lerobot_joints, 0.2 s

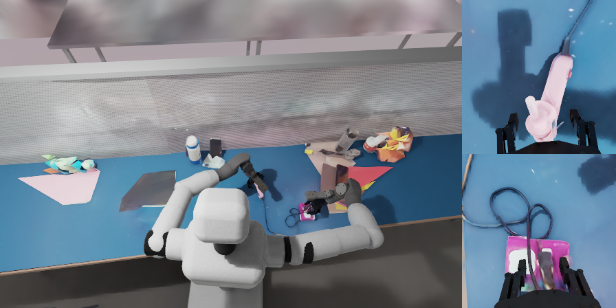R joints 57 71 -93 -63 23 -31 64, 317 -427 50, -7 49 -87, 99 14 0, 46. L joints -62 -5 84 -46 15 -1 -60, 458 -149 45, 3 -35 -93, -62 73 -29, 72. Camera -181 -12 1388, 52 2 -85, 5 -100 1
{"right_j1.pos": 57.4, "right_j2.pos": 71.1, "right_j3.pos": -93.2, "right_j4.pos": -62.9, "right_j5.pos": 22.7, "right_j6.pos": -31.3, "right_j7.pos": 63.6, "right_grip.pos": 64, "left_j1.pos": -62.0, "left_j2.pos": -5.4, "left_j3.pos": 83.9, "left_j4.pos": -45.9, "left_j5.pos": 14.8, "left_j6.pos": -1.3, "left_j7.pos": -60.3, "left_grip.pos": 100}

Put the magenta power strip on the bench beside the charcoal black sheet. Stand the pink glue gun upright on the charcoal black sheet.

{"right_j1.pos": 57.4, "right_j2.pos": 71.1, "right_j3.pos": -93.2, "right_j4.pos": -62.9, "right_j5.pos": 22.7, "right_j6.pos": -31.3, "right_j7.pos": 63.7, "right_grip.pos": 2, "left_j1.pos": -62.1, "left_j2.pos": -5.5, "left_j3.pos": 83.9, "left_j4.pos": -45.7, "left_j5.pos": 14.8, "left_j6.pos": -1.9, "left_j7.pos": -60.4, "left_grip.pos": 45}
